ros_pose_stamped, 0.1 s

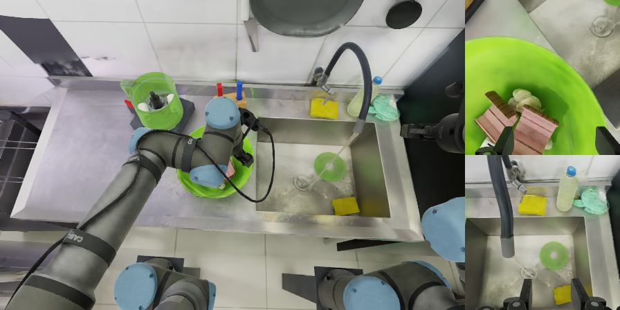R 381 -359 671, 48 1 -87, 0 -100 -1, 40. L 398 66 429, 10 -12 -99, -60 -80 4, 78. Camera 62 56 1223, 39 2 -92, 6 -100 0
right_pose: {position: {x: 0.3808, y: -0.3589, z: 0.6709}, orientation: {x: -0.968, y: 0.002, z: -0.250, w: 0.007}}
right_gripper: {position: 0.0397}
left_pose: {position: {x: 0.3981, y: 0.0656, z: 0.4289}, orientation: {x: 0.946, y: -0.315, z: 0.065, w: 0.041}}
left_gripper: {position: 0.0779}

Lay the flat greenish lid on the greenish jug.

right_pose: {position: {x: 0.3808, y: -0.3589, z: 0.6711}, orientation: {x: -0.968, y: 0.002, z: -0.250, w: 0.007}}
right_gripper: {position: 0.0400}
left_pose: {position: {x: 0.4287, y: 0.0134, z: 0.4282}, orientation: {x: 0.987, y: -0.148, z: 0.054, w: 0.036}}
left_gripper: {position: 0.0782}
